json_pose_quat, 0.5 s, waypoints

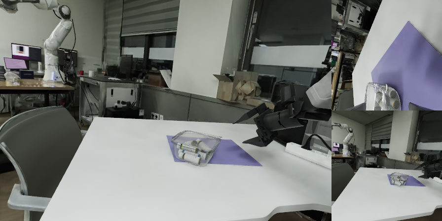R 544 -67 115, 87 15 -47, -36 -45 -82, 74. Camera -7 384 300, 94 -27 -20, -25 -96 11
{"arm": {"position": [0.544, -0.067, 0.115], "rotation": [0.323, -0.751, 0.411, -0.403], "gripper": 0.074}}

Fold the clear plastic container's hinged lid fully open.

{"arm": {"position": [0.592, -0.059, 0.103], "rotation": [0.400, -0.670, 0.481, -0.399]}}
